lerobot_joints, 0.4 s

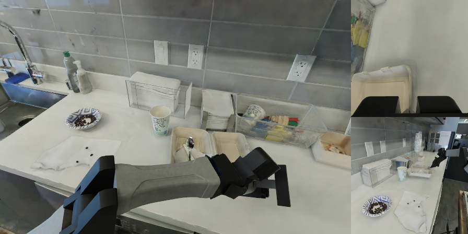R joints -53 150 136 -32 -15 38, 438 -466 48, 61 -38 -69, -79 -22 -58, 2. Camera 53 -374 564, 75 24 -62, 32 -95 2
{"j1.pos": -53.1, "j2.pos": 149.7, "j3.pos": 135.7, "j4.pos": -31.9, "j5.pos": -15.2, "j6.pos": 37.9, "grip.pos": 3}

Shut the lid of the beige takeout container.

{"j1.pos": -51.3, "j2.pos": 134.9, "j3.pos": 106.0, "j4.pos": -0.4, "j5.pos": -9.5, "j6.pos": 32.4, "grip.pos": 6}
